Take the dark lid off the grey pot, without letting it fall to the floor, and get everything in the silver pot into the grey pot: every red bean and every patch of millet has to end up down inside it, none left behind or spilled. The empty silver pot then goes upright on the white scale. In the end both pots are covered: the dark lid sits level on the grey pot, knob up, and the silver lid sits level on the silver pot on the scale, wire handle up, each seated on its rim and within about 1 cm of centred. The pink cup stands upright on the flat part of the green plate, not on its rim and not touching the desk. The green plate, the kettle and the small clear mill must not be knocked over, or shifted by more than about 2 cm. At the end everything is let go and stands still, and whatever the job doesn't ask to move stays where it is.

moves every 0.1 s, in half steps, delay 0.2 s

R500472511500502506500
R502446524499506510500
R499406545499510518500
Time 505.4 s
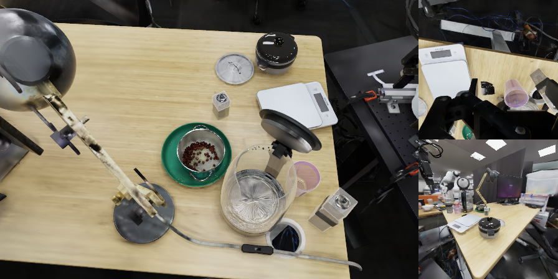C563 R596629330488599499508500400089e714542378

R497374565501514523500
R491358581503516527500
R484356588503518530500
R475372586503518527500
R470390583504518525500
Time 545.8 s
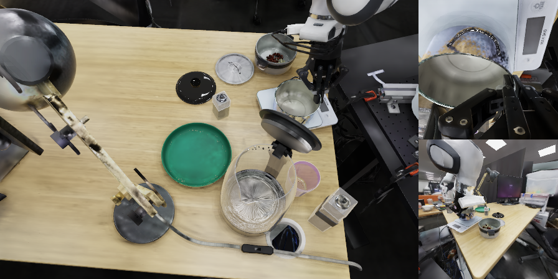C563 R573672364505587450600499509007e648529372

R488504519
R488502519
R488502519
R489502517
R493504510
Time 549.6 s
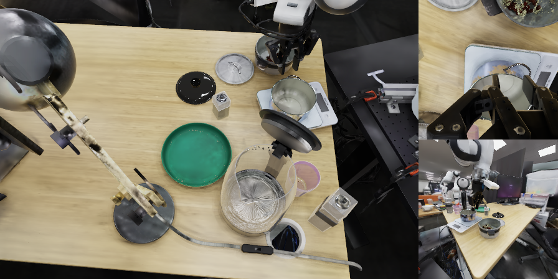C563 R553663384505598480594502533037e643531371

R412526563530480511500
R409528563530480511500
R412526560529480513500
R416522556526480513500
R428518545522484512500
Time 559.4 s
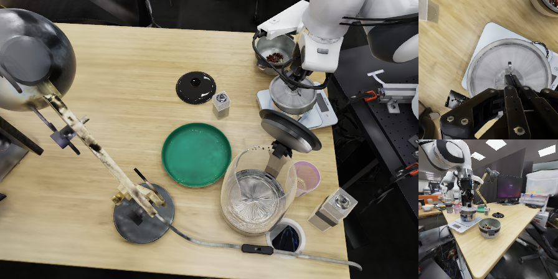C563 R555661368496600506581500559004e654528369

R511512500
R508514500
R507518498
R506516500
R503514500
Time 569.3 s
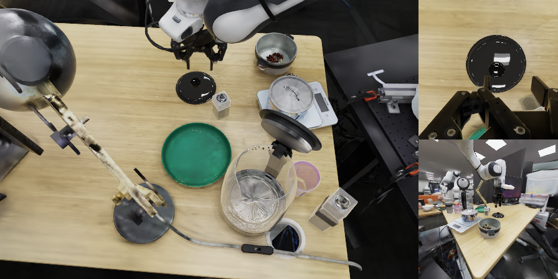C563 R495667391499600503600501494058e604557366

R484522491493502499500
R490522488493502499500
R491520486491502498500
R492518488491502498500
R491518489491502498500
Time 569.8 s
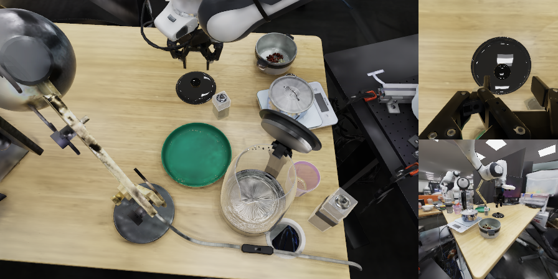C563 R493668391499600503600501492058e603559367

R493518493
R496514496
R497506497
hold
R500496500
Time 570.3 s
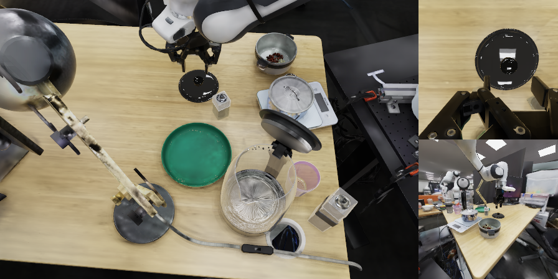C563 R492670390500600500599500490058e601561367

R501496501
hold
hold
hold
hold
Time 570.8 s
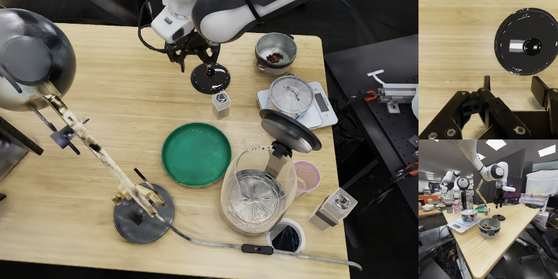C563 R491670390500600500600500491058e601562367

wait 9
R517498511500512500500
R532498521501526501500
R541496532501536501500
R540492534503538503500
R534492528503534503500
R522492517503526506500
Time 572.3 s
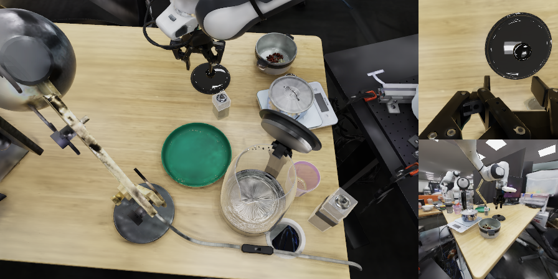C563 R496671393502600499598498481058e602560368

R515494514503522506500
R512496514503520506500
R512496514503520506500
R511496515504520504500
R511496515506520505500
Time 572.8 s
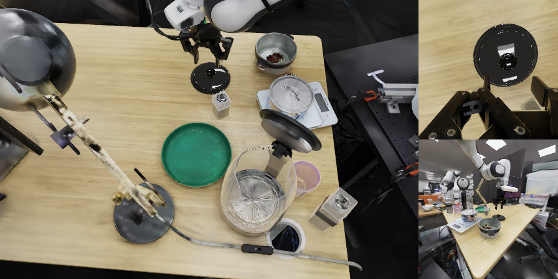C563 R501670396502600498595497468058e605557368

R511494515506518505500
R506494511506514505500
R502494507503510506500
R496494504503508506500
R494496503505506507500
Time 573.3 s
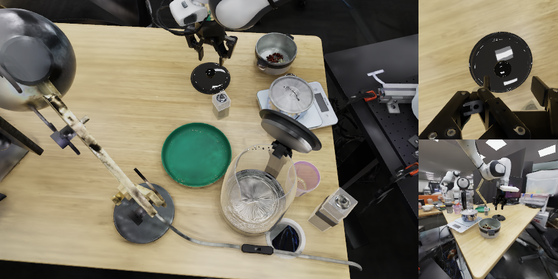C563 R503670398503600498592497461058e606555369

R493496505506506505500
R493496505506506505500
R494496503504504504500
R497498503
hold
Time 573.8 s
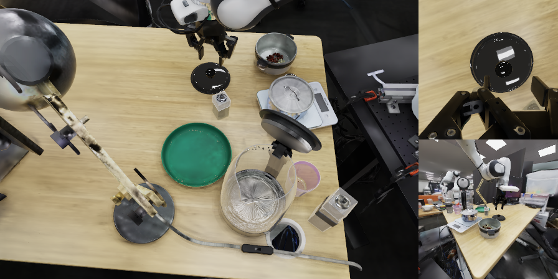C563 R503670399501600499591499458058e607555368

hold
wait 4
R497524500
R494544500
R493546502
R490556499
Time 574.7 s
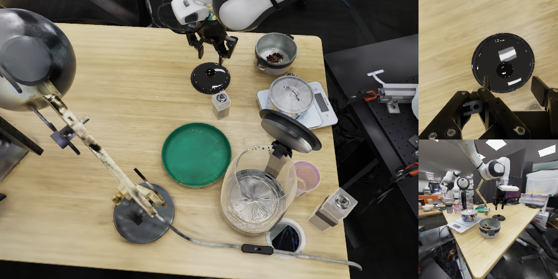C563 R503670399500600500591500457058e607554368

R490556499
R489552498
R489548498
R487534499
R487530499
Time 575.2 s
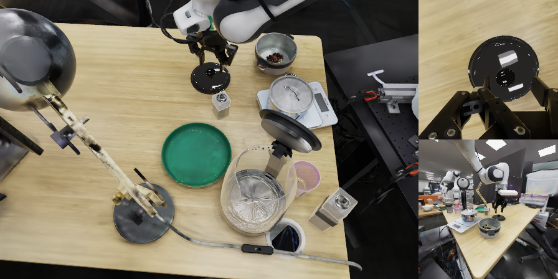C563 R504678399500600501591500458058e605557367

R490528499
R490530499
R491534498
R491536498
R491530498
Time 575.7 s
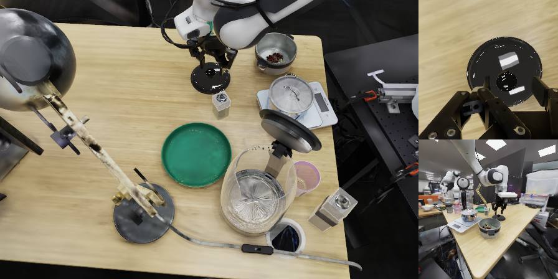C563 R504681399500600502591500458058e603558367

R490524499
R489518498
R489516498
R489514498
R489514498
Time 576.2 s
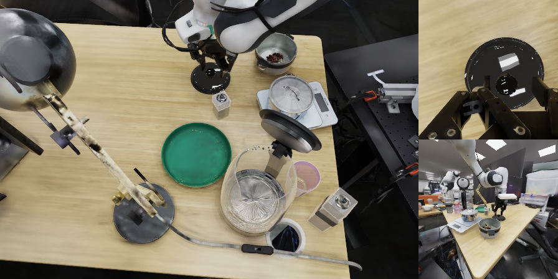C563 R504683399500600502591500458058e603559367

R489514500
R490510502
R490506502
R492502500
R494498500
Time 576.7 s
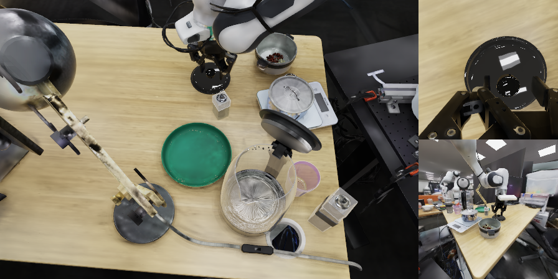C563 R504685399500600500590500457058e602560368

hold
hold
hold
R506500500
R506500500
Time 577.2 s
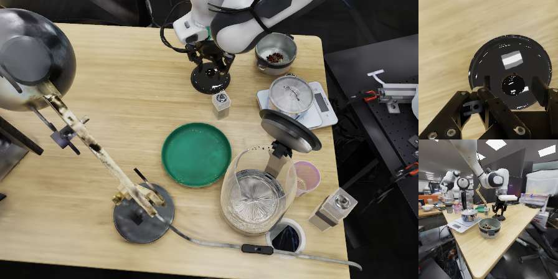C563 R502685399499600500591501458058e601561368

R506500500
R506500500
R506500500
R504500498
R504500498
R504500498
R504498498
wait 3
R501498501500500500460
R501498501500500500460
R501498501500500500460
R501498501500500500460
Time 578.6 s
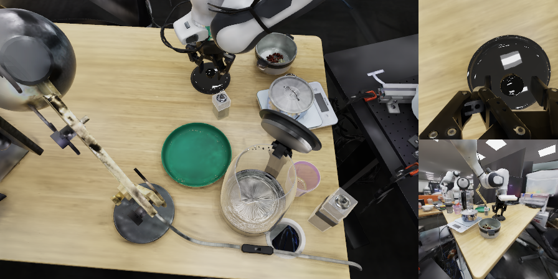C563 R503685399500600500591500458052e601561368

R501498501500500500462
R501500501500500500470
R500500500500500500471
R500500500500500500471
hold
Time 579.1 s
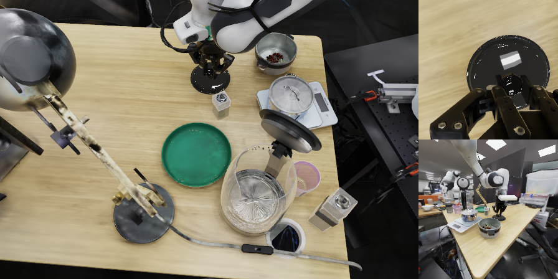C563 R503685399500600500591500458029e602560369

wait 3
R506470503500504500490
R510442504500508500490
R543412512500518500490
R573392518501528499490
R597400519501530499490
R607416517503528497490
R610432514504526498490
R585454508504520498490
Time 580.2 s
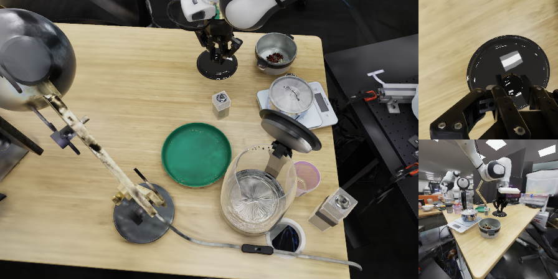C563 R509672403500600499585500448029e609552369

R584466509504520498490
R585472513506522500490
R593474520507524501490
R571478517506518503490
R573480515507520504490
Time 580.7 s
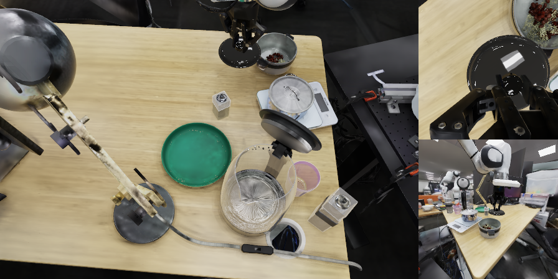C563 R525665406502600498578497437029e621541370

R576484518507524504490
R582486521509526505490
R577492519507526507490
R567496516507524507490
R554500512506520505490
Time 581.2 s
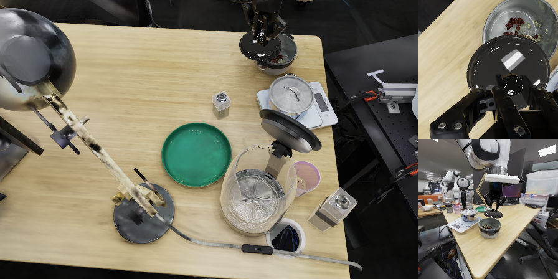C563 R540663411503600498568497427029e631536372

R543500510506518505490
R526498507506512505490
R513504507509508505490
R502508507509506505490
R497512506509506505490
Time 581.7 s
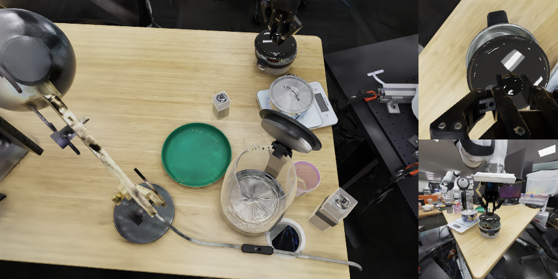C563 R550664412502600497560496420029e638533373

R495514506507506504490
R493516507507506504490
R490518507507506504490
R488516508507504504490
R488512508507504504490
